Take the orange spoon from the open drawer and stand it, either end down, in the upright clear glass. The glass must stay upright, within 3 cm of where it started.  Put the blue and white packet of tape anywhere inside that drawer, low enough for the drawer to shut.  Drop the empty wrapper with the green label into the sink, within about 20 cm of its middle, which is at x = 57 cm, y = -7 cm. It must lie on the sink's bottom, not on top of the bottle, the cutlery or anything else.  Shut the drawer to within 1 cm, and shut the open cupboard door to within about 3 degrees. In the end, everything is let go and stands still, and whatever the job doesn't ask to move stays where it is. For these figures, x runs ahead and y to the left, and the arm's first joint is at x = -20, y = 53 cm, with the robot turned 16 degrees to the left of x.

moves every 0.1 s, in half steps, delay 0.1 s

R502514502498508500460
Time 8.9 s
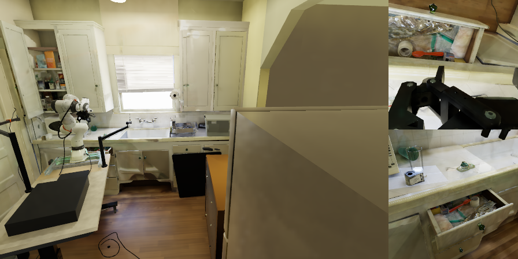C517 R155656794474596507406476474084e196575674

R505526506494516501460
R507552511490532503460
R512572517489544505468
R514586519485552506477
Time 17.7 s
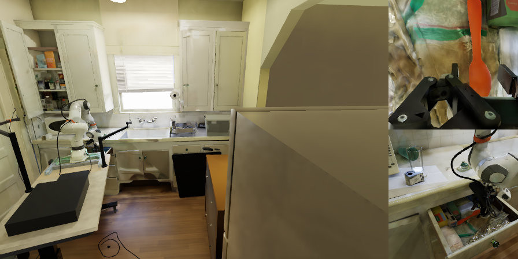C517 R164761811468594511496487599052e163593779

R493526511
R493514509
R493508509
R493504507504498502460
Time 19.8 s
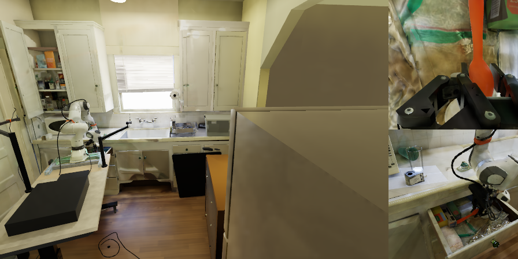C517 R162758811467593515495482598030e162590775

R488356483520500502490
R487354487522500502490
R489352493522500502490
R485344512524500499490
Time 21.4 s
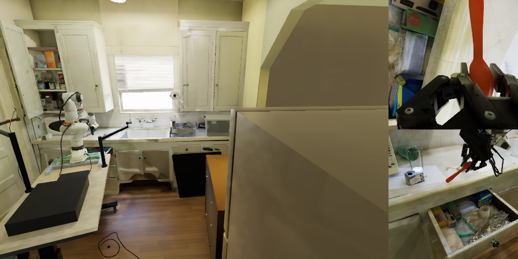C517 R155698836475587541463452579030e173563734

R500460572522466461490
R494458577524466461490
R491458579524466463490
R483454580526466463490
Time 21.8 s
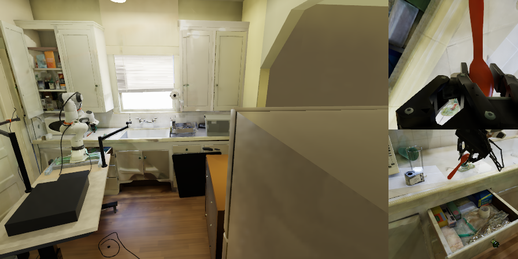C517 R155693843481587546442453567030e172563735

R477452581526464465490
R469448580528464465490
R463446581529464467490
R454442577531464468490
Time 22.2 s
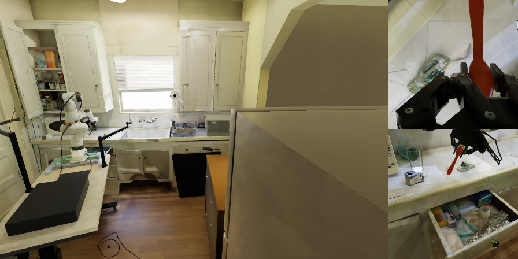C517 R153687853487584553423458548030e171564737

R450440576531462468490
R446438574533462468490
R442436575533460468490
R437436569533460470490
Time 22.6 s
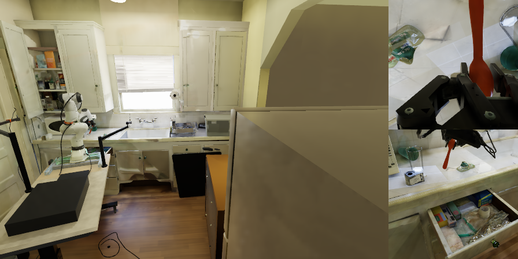C517 R145680862488578561410465527030e169565739

R433436566533460470490
R426436560533460472490
R422438555533460474490
R419438549534460476490
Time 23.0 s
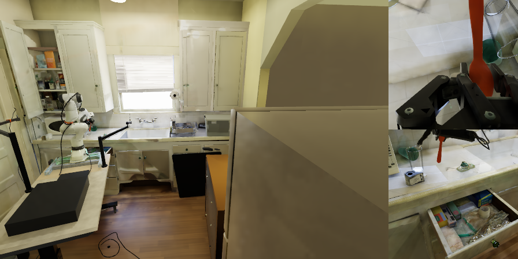C517 R135672869485570569403476503030e167566742

R420440545532460478490
R443454534525472485490
R447456530523474487490
R447458526521476490490
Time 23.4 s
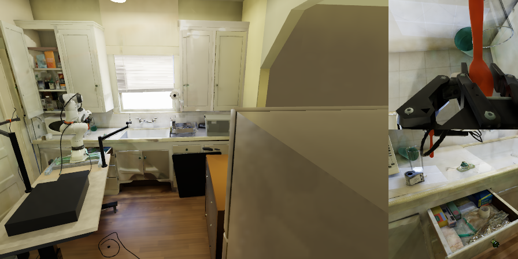C517 R125666873479563575402487484030e166567744

R444458522521476490490
R456464519517482492490
R460468518517484494490
R464470518515484494490
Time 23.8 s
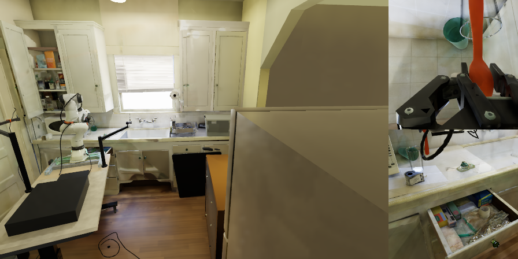C517 R118662875474559577404493473030e165567745

R466472518515486494490
R470472517514486496490
R469472515514488496490
R471472515512488497490
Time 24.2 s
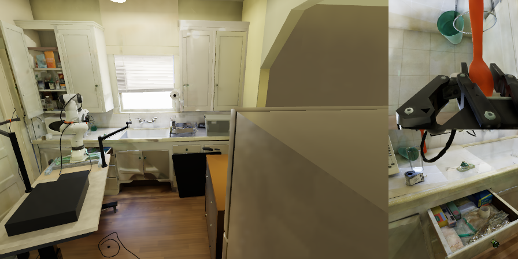C517 R115660875472557577405497468030e165568746

R471474515512488497490
R473474515512490497490
R479478514510492499490
R483480512508494499490
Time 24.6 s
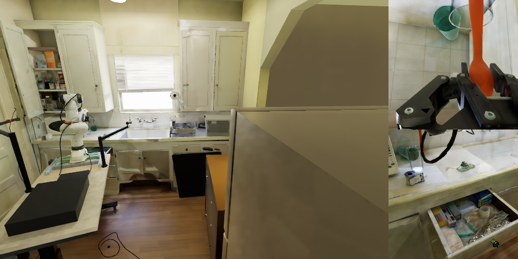C517 R113659876470555578406499465030e165568746

R485482512508494501490
R487482511508496501490
R489482511506496501490
R489482509506496501490
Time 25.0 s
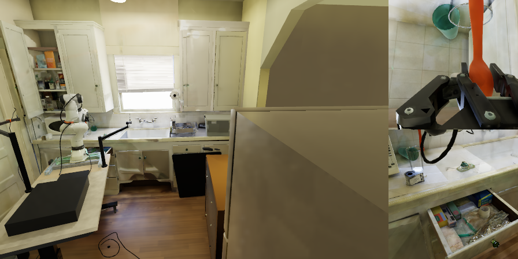C517 R112659876470555578407500464030e165568747

R491484509506496501490
R495490507
R496496504
hold
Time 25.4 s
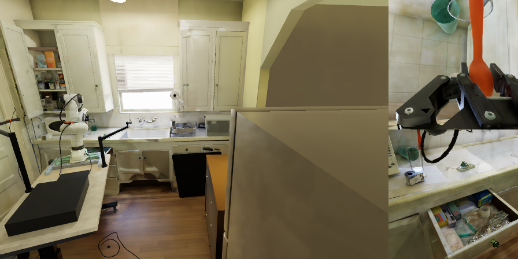C517 R111657877468552579408501462030e165568747

hold
hold
hold
hold
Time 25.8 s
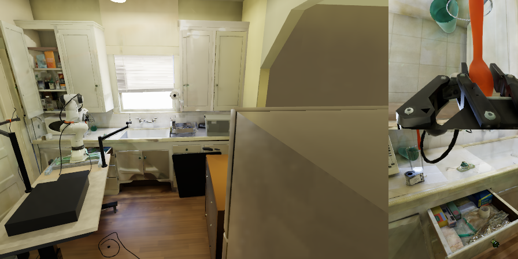C517 R111657877468552579408500462030e165569748

hold
R495500511
R490500523
R481502548
R473506567
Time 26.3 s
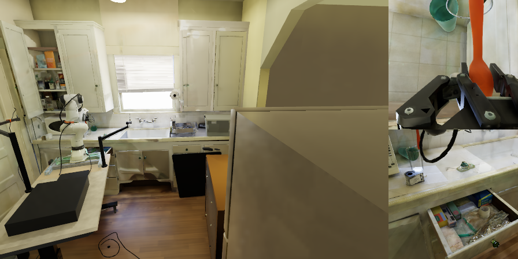C517 R110656879468552579407500462030e165569749

R470516578
R469522582
R475540569496500496490
R482556554493500495490
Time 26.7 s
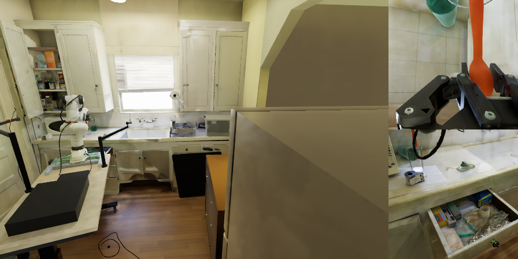C517 R106657888467551579407499462030e163573756

R490576535493500493490
R496588521493500493490
R499594512493500493490
R501594508495500492490
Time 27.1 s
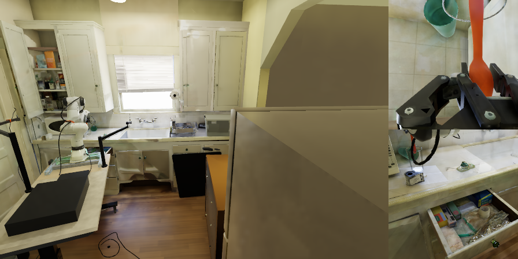C517 R105670893468555577407498462030e160579764

R501588508495498492490
R501584508497498492490
R501564508499498494490
R501546508
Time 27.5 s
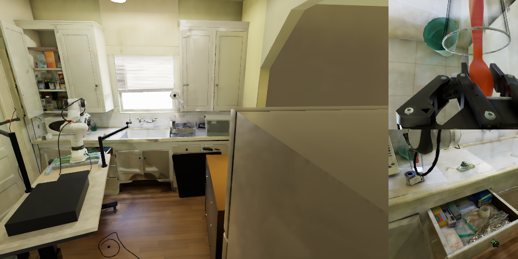C517 R105681892468558575407498462030e158584769

R501530506
R501518506
R498510504502498496518
R498504504502498496518
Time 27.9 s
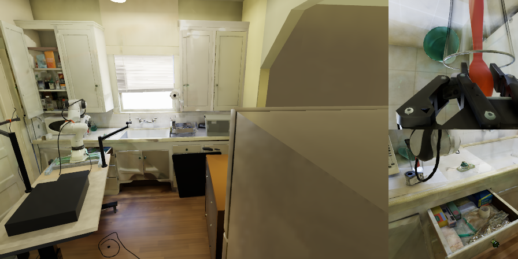C517 R105687893469558575407498463030e157587772

R500502502502498496518
R500502502501498494512
hold
hold
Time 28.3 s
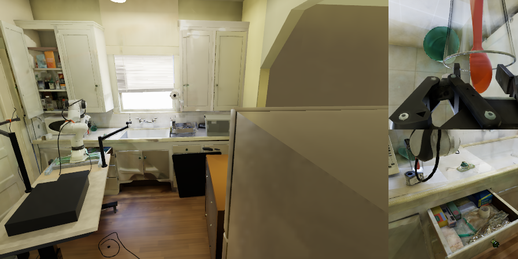C517 R105687893469558575407498463048e157587772

hold
hold
hold
R496500498
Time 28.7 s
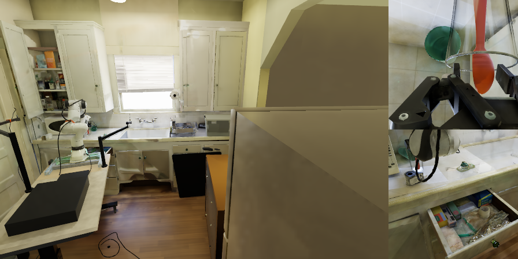C517 R105687894469558575408500462048e157588772

hold
hold
R507494491
R512488483
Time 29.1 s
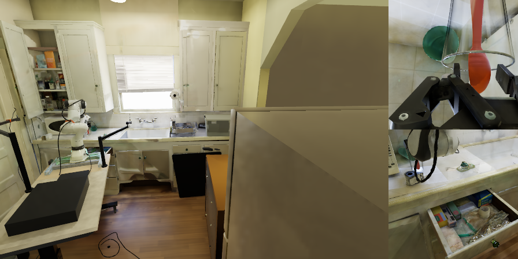C517 R104687893469558575408500462048e157587772

R520472462498500500536
R528456443498500500536
R534444422498502500533
R538436407496502500524
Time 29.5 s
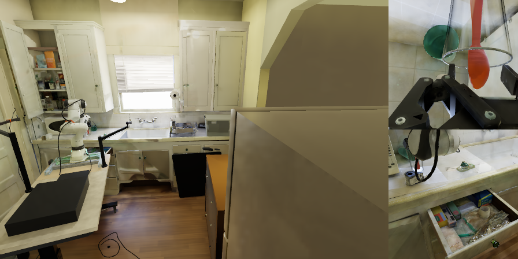C517 R105685891469558575408501462063e157585770

R536442404494504499516
R528450406492506499508
R521462413490506497500
R516474430492504497500
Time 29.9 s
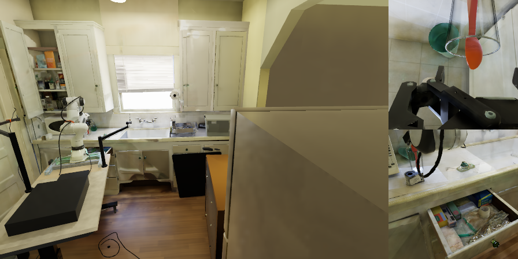C517 R109677883471559575407500464083e159578761

R516480440492502497500
R518486448492502497500
R519488454492504497500
R515488456494504497500
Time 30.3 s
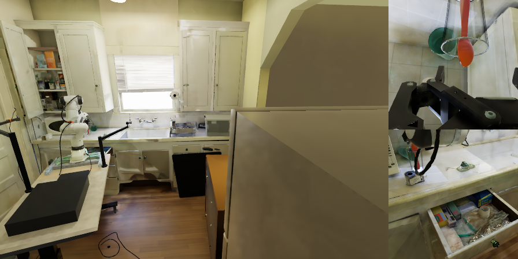C517 R109674876473562574406500466083e159573754

R512486458494502497500
R510486459494502497500
R512486460494502497500
R512488466
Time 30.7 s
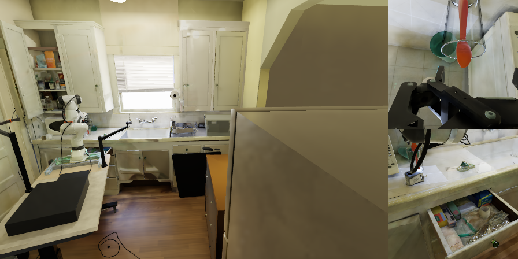C517 R109674873475564573405500468083e158572751

R511490473
R514494478
R516496480
R516496482
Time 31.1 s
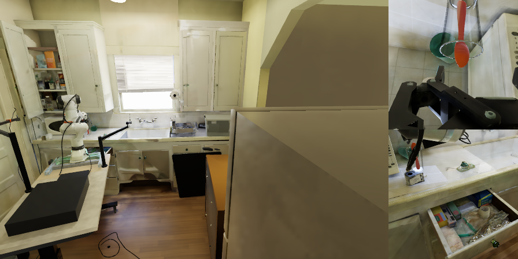C517 R109673872476564573405500469083e157571749

R514494482
R510494483
R507494487
R503496492
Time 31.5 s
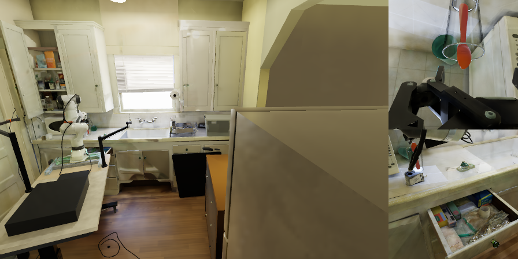C517 R110673870476565572405500469083e158570747

hold
hold
R498502504
R496502504
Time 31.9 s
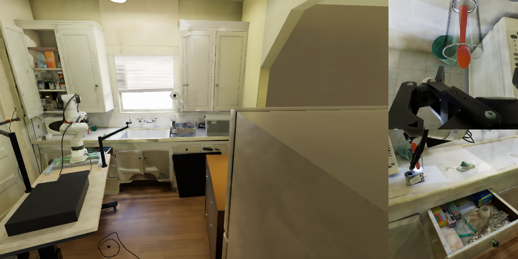C517 R111672869476566572405500468083e159569746

R496502504
R496502504
R498502504
R499502506
R499502506
R499502506
R498502504
R498502504
R498500504
R498500504
R498498504
R498498504
hold
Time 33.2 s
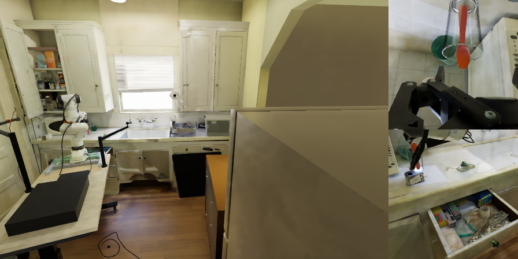C517 R111672869476565572405500468083e159569746

hold
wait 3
R500502500e500500500
R494504501496502504500e498502502
R486508502493504509500e496502504
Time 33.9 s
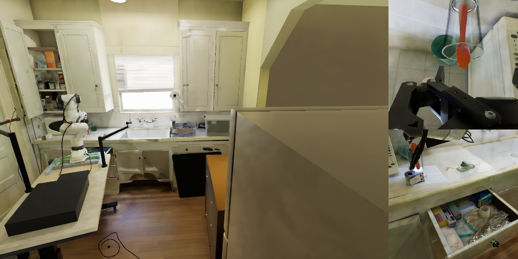C517 R111672869476565572405500468083e159570747

R476514503487508513500e495504507
R466520502482510518500e493506509
R456524503476512523500e491508513
R448528502473516525500e490510515
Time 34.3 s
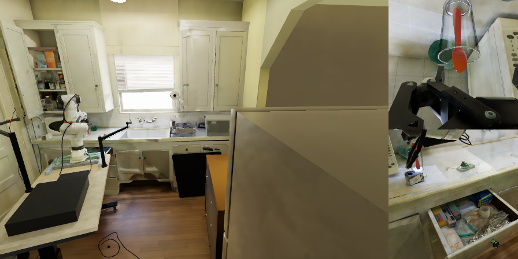C517 R107675870474569568404491472083e158570748

R444532502469518528500e488512519
R442536502465522528500e488514521
R440538501461526528500e487516526
R441540498459530529500e487518528
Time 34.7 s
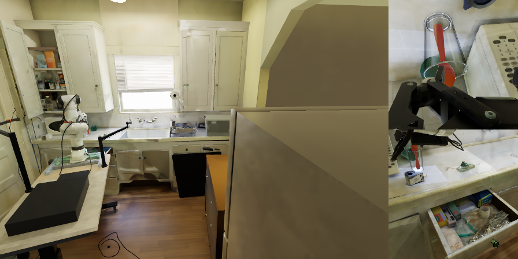C517 R100679869471575559404477482083e156572750

R447542498456534525500e487520530
R451544497454538523500e487520532
R455544495452540519500e487522532
R461544494452544517500e488524534
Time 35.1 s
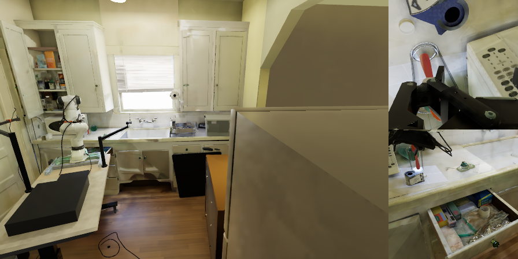C517 R092685868470583546407464504083e154574753

R467544494453546513500e488524534
R473542491453550509500e490526535
R479542488454552505500e490526535
R485538490456554503500e492526535
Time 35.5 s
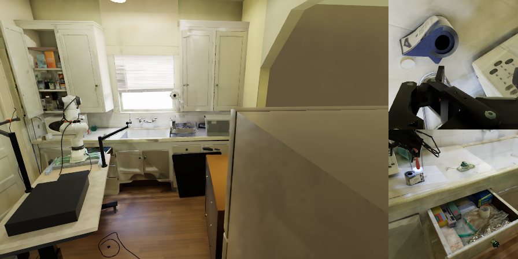C517 R088691866474591532413463534083e152577757

R491536489460554498500e492526533
R497532488461554496500e492526533
R503530488465554494500e493526531
R507526489467554492500e493526531
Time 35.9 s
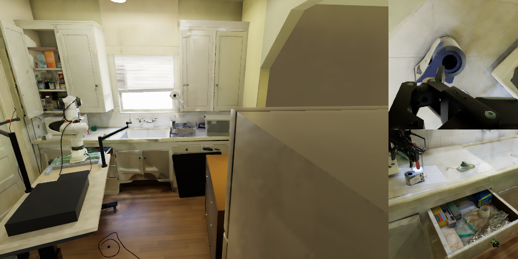C517 R087696863482597519426474562083e151580760

R511524489471552489500e495526529
R513520491474550487500e495524529
R513516493478546486500e497522526
R511512493483542488500e497520525
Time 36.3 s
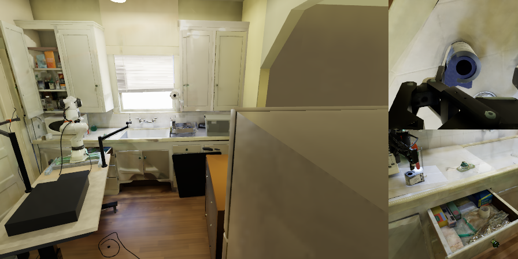C517 R090700861493599507445490583083e149583764

R511510493485536490500e498518520
R509508493487532489500e500516518
R507506493489526491500e502514516
R504504496491518495500e502510514
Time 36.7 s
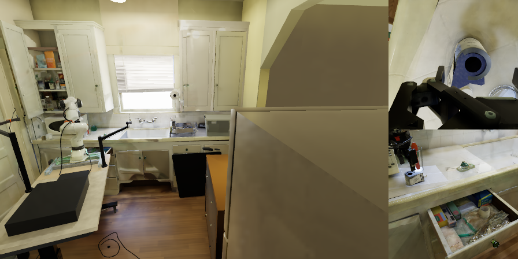C517 R092701861499600503457497590083e149585765

R500504496494512499500e503508510
R498502496496508498500
R497502494496506500500
R497502494
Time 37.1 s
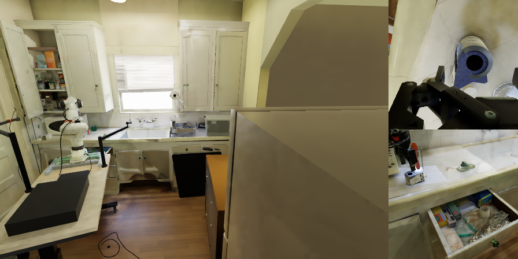C517 R093701861500600501461499592083e148586766

R497502494
R496500496
R498500498
hold
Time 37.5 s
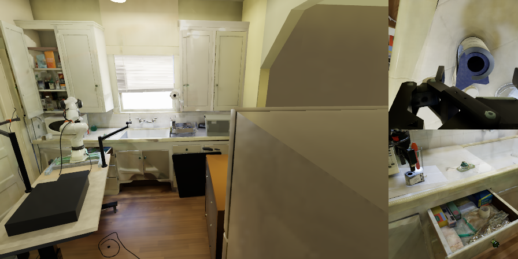C517 R092701860500600500463500593083e149586767

hold
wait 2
R500510500500502500500
R500520502500506500500
R500540504502512500500
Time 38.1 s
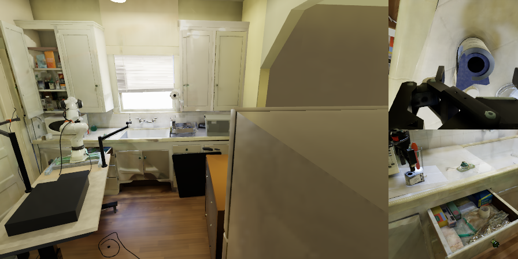C517 R092702860500600499464501593083e149587767

R499554506502516500500
R497562510502512500500
R497564510504508500500
R495552513504504502500
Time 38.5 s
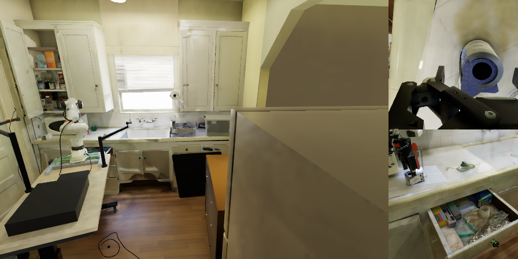C517 R093709859501600498470503595083e148589769

R495540513506502501500
R497526512
R497518510
R497508510504500502460
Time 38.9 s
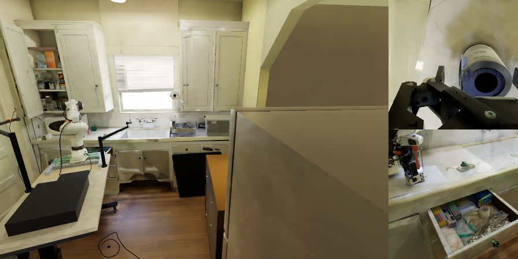C517 R092716860501600498471502596083e146592771

R499504510504500502460
R499502510504500502460
R499502508504500502460
R499502508504500502460
